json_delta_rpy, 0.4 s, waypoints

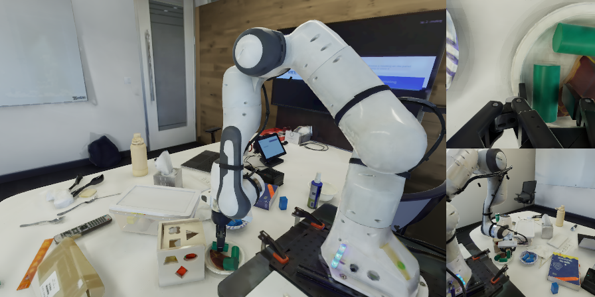R 389 102 29, 0 1 -100, -75 66 0, 43. Camera -99 561 659, 68 -64 -34, -67 -74 3

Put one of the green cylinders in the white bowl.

{"arm": {"position": {"x": -2.2, "y": 0.1, "z": 0.9}, "rotation": {"roll": -0.1, "pitch": 0.2, "yaw": 0.0}}}
